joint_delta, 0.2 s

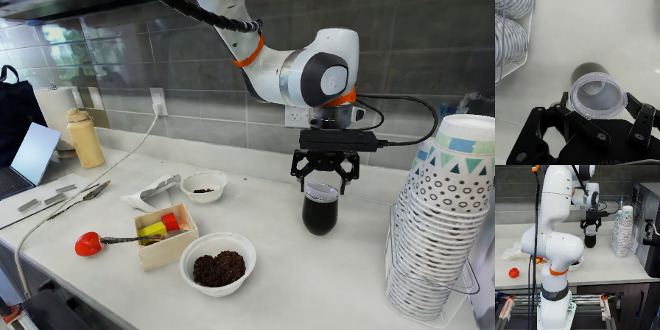R joints -19 22 1 -114 0 135 -40, 580 -192 114, 0 0 -100, -35 94 0, 84. Camera 59 -323 425, 76 50 -41, 53 -85 -4

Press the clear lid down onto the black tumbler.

R501487499503498484502501
